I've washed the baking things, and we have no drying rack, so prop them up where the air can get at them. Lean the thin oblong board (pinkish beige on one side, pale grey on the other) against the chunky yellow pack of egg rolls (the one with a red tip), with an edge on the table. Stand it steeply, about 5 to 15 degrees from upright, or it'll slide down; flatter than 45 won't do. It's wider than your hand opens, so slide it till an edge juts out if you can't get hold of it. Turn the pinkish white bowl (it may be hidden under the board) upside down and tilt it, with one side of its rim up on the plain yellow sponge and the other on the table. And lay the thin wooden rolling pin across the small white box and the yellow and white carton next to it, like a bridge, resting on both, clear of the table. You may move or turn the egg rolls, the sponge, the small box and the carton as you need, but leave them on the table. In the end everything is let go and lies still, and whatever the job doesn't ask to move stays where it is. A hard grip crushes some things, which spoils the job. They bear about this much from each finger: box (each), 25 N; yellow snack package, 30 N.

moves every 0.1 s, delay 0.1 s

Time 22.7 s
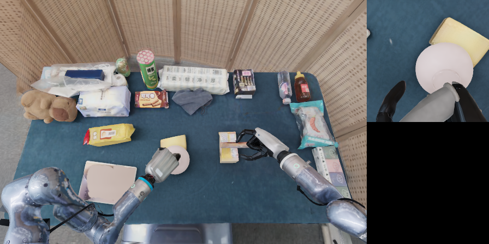C569 R549663289412546485487508599043e609582206 L478693283509599505573490568066e426604254

L438513495481484489505
L437513494481485490505
L436513495480485490505
L436513496481485490505
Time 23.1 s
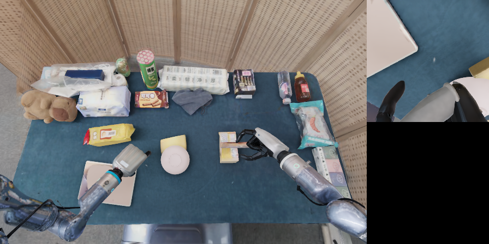C569 R549663289412546485487508599043e609582206 L453698281530593480553501585069e408595248

L436513495481485490500
L438513494481486491500
L440513494483488492500
L456510495488492495500
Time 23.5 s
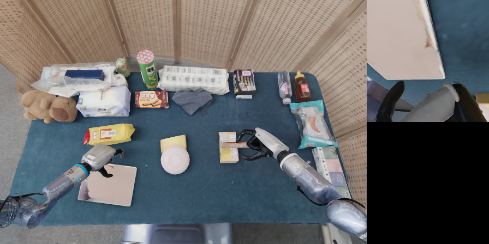C569 R549663289412546485487508599043e609582206 L430703280552578466533518593070e398589242

L470508495492496499500
L490503498497499499500
L496502499
L501501498
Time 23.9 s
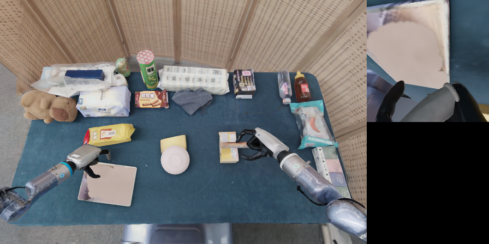C569 R549663289412546485487508599043e609582206 L422704279554575463530524592070e396590240

hold
hold
L501506500
L501512500
L501516499
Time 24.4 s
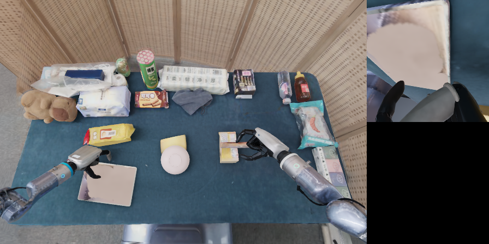C569 R549663289412546485487508599043e609582206 L422707279554575462531524592070e396592240

L500517499
L500511490
L499504482
L498501474
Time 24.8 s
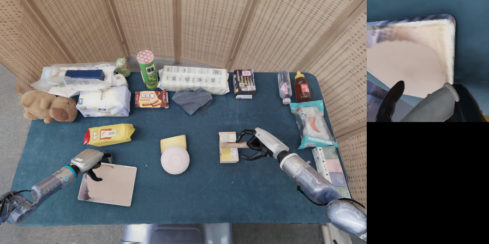C569 R549663289412546485487508599043e609582206 L422712275554575462531524592070e394596238

L496499470
L496499467
L496499467
L496500467
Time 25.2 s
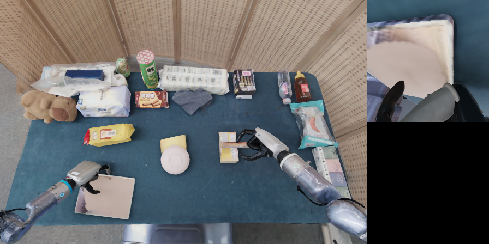C569 R549663289412546485487508599043e609582206 L420712262554575462531524592070e390597233

L495500467
L496499471
L497499475
L498500483
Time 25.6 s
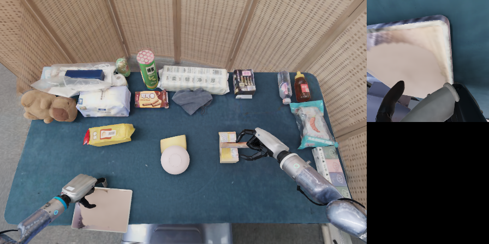C569 R549663289412546485487508599043e609582206 L419712250554575463531524592070e387597228

L499500489
L499500495
L500500497
hold
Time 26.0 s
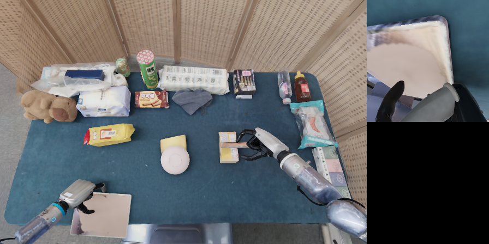C569 R549663289412546485487508599043e609582206 L418712248554575463531524592070e385597226

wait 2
L500493501
L500486502499499499500
L500483497496488492500
L500484491493477486500
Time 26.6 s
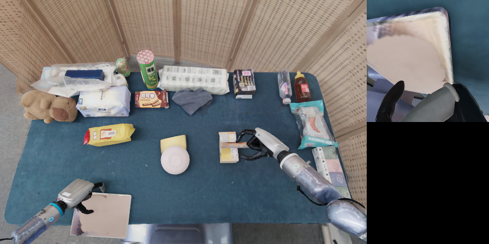C569 R549663289412546485487508599043e609582206 L419707247561571465525525594070e385595224

L498486487491472484500
L498487488491471482500
L498490486491471482500
L499493484491471482500
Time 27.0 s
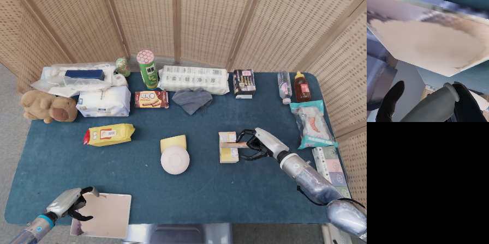C569 R549663289412546485487508599043e609582206 L418702241587547488493536593070e381594217

L499496484491471482494
L499498483491471482494
L500499481491470482493
L500499481490471482495
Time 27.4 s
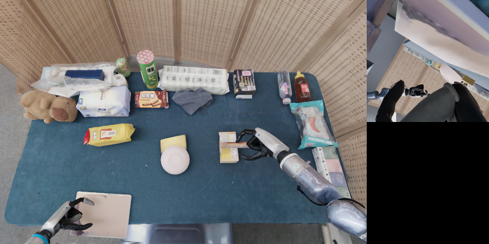C569 R549663289412546485487508599043e609582206 L418700234595523523468554578069e379597209

L501499481490471481493
L500500480490471482495
L501500479490470482493
L500500480490471482495
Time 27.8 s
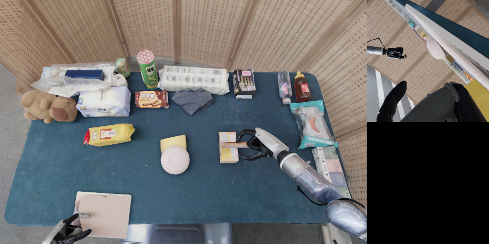C569 R549663289412546485487508599043e609582206 L418700227580505560457574552058e378600200

L501500480490471482493
L501500479490471482500
L501501479490470481494
L501502480490471482500
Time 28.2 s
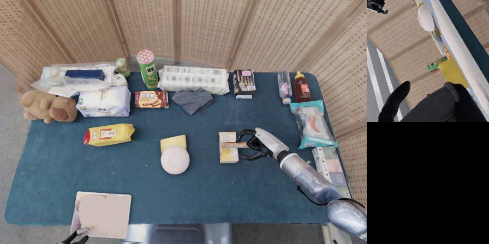C569 R549663289412546485487508599043e609582206 L417699219546498589464591521047e378602192

L502511483490472482500
L502520486490472482500
L502531490491474483500
L501537494492475484500
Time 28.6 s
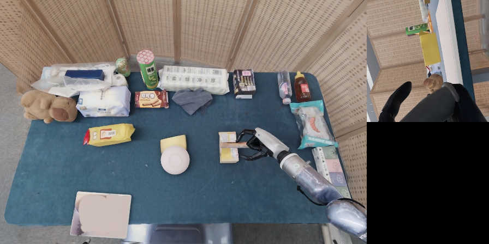C569 R549663289412546485487508599043e609582206 L417707213506504600486599497045e380607187

L501530496494482489500
L501520498496490493500
L499509500499495497500
L501503501
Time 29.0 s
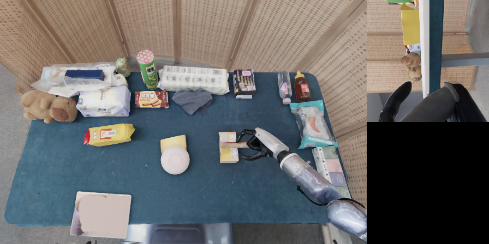C569 R549663289412546485487508599043e609582206 L417716211489511599499599489045e382613185

hold
hold
hold
hold
hold
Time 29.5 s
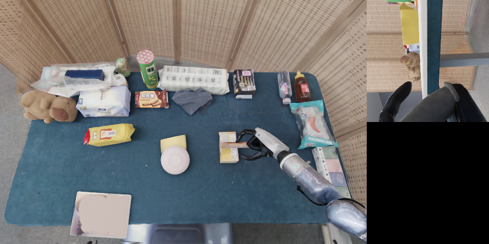C569 R549663289412546485487508599043e609582206 L417716211488510599499599489045e382614185

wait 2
L500500506
L500500512
L501500517
L500500518
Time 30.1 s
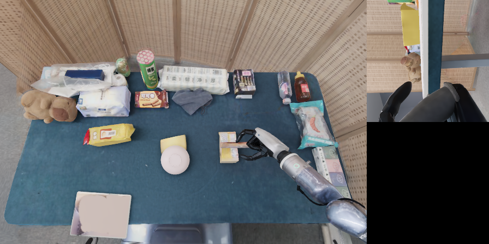C569 R549663289412546485487508599043e609582206 L418716216489510599499599490045e382614187

L500500513
L499500508
L499500502499500500460
L499500501499500500460
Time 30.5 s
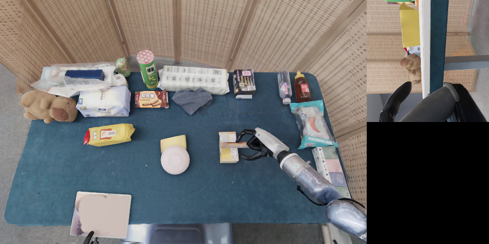C569 R549663289412546485487508599043e609582206 L418716220489510599499600490013e381614190

L500500499499500500490
hold
hold
hold
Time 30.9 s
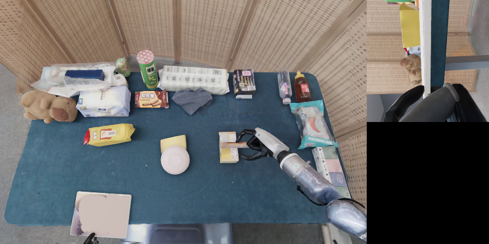C569 R549663289412546485487508599043e609582206 L418716220489510599499599490007e381611191

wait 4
L495492504501503500498
L490483508501506501498
L484469517503512503498
L481460523505516503498
L482460533507518507498
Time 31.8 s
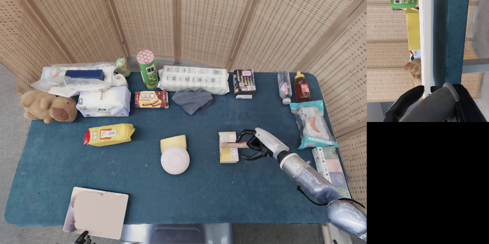C569 R549663289412546485487508599043e609582206 L411705225501508600495600492007e378601197

L488464539508519511498
L495469550511518515498
L495474559514518519498
L497476563514516520498
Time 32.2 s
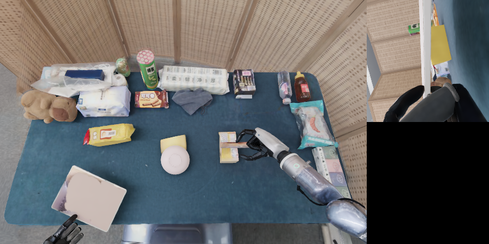C569 R549663289412546485487508599043e609582206 L408693243529498596474596510007e378588207

L497475564515517522498
L500475559513518522498
L502474554511520522498
L506473547509522522498
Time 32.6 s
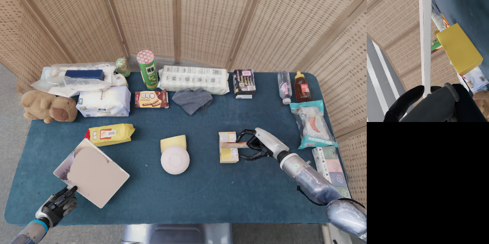C569 R549663289412546485487508599043e609582206 L408684266557497582451579536007e382581218

L508472542508524523498
L511472534505525524498
L513473528503525525498
L516472525502526525498
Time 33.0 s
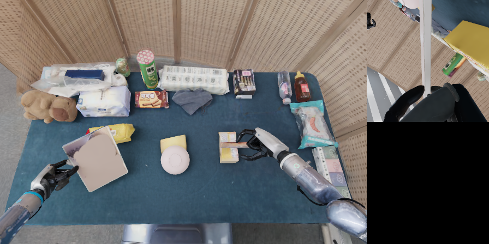C569 R549663289412546485487508599043e609582206 L413673280583521552446554564007e392566228

L516472524502526525498
L516471524502526526498
L517472523501526526498
L517475522501525525498
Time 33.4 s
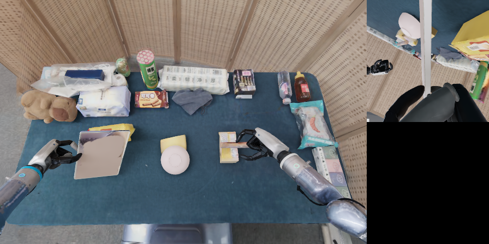C569 R549663289412546485487508599043e609582206 L420662289582554519458534584007e406552232

L517478522501524525498
L514490520501521526498
L513498519502518526498
L512515514502514526498
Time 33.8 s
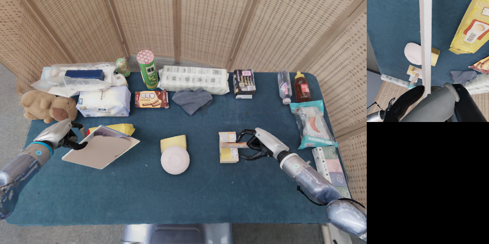C569 R549663289412546485487508599043e609582206 L425660295562579499474522594007e422548237

L511525512503511526498
L508532508502509526498
L507534509503507525498
L505525509504505519498
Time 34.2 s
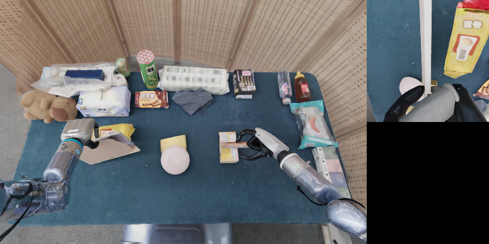C569 R549663289412546485487508599043e609582206 L428673298529596494481511598007e446558249

L504515506503504512498
L502505506502502505498
L503501504
L501499503
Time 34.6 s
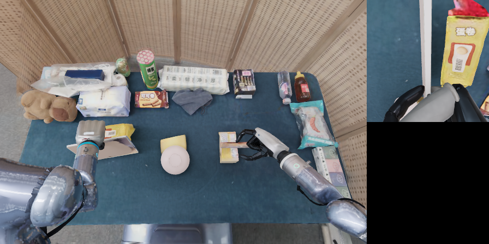C569 R549663289412546485487508599043e609582206 L429677299519598496483508598007e458567252

L501499502
L502499502
L502499503
L501499502
hold
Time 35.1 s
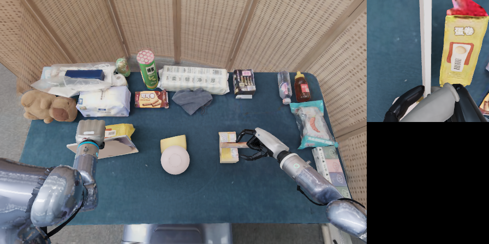C569 R549663289412546485487508599043e609582206 L429676299519598496483507598007e457567252

hold
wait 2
L499504506
L498508511
L498511514
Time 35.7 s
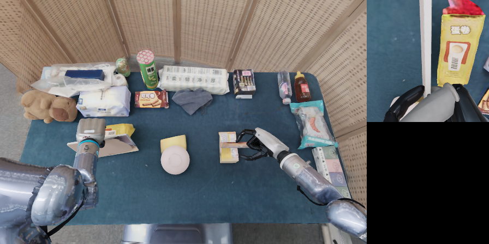C569 R549663289412546485487508599044e609582206 L429677302518598497483506598007e457569252

L498513514500500499498
L498510511
L498507506
L499504502
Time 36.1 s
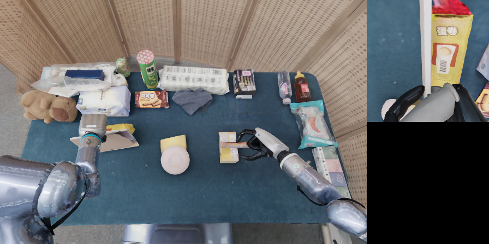C569 R549663289412546485487508599044e609582206 L428681307519598497484506598007e455572254

hold
hold
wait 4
L500501499500500500540
L500501499500500500540
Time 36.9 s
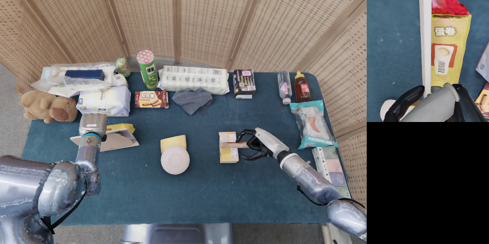C569 R549663289412546485487508599044e609582206 L428681307519598497484506598024e455573254

L500500499500500500526
L501499500500500500508
L501499500500500500505
hold
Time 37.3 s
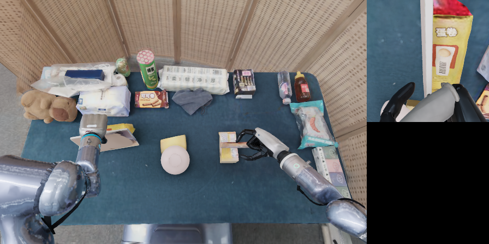C569 R549663289412546485487508599044e609582206 L428682307519598497484506598037e455572254

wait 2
L500492501
L500486501
L496476499501501498500
L491469495501501497500
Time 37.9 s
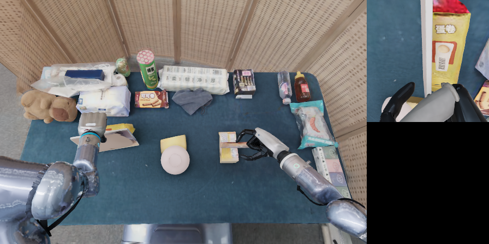C569 R549663289412546485487508599044e609582206 L428676307521598497484507599037e450567252

L476472487502503492500
L465478479503505486500
L455485473503505485500
L456487473503506485500
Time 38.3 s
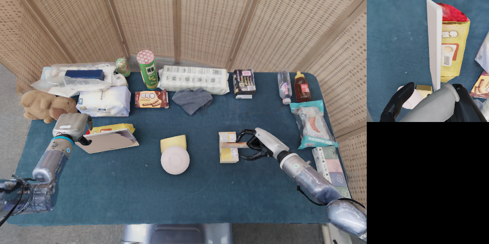C569 R549663289412546485487508599044e609582206 L416666300538593499490505599037e429558248

L468492480502505490500
L479495487501504495500
L494498495501503497500
L496499499
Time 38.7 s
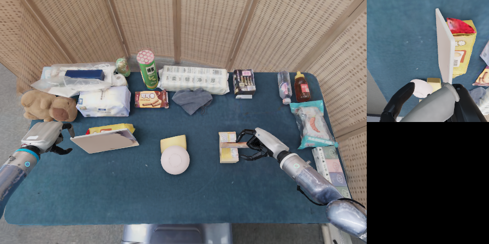C569 R549663289412546485487508599044e609582206 L406664294548588499495504600037e411557241

hold
hold
hold
hold
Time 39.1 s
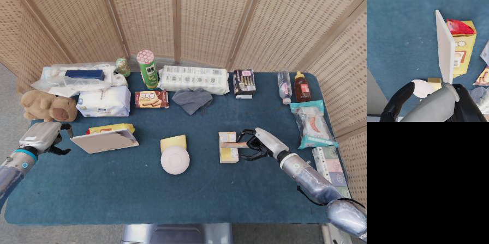C569 R549663289412546485487508599044e609582206 L406664294548588499495504600037e410557240

hold
hold
hold
hold
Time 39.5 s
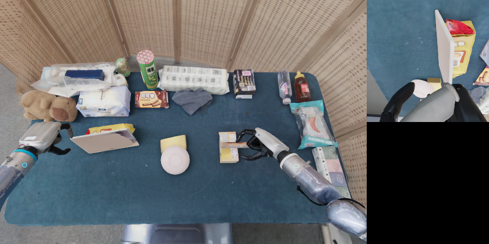C569 R549663289412546485487508599044e609582206 L406664294548588499496504600037e410557240

hold
hold
hold
hold
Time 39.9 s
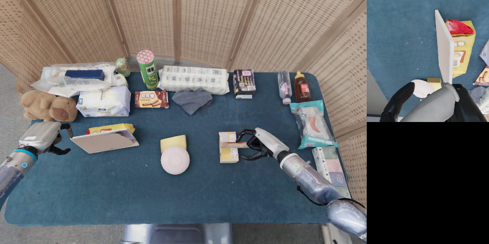C569 R549663289412546485487508599044e609582206 L406664294548588499496504600037e410557240

hold
hold
hold
hold
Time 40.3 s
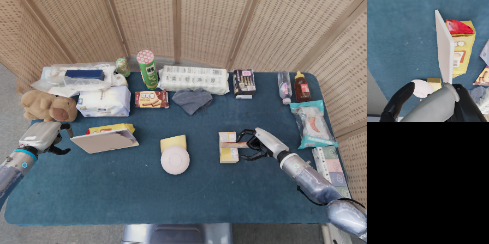C569 R549663289412546485487508599044e609582206 L406664294548588499496504600037e410557240

done
